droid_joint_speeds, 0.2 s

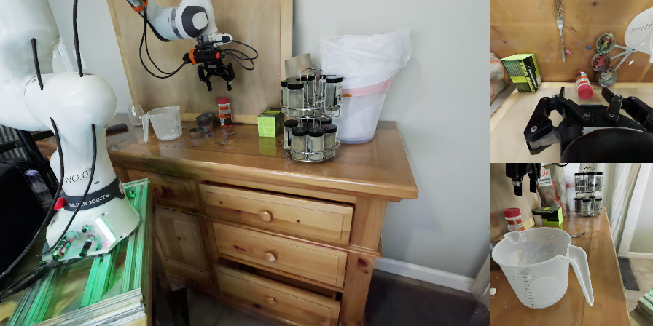R joints 62 3 -19 -125 4 140 -7, 434 409 174, 14 19 -97, -75 67 2, 87. Camera 217 -590 350, 25 85 -46, 94 -32 -10

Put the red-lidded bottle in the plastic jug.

[0.51, 0.04, -0.44, 0.05, -0.02, 0.02, 0.07, 0.00]
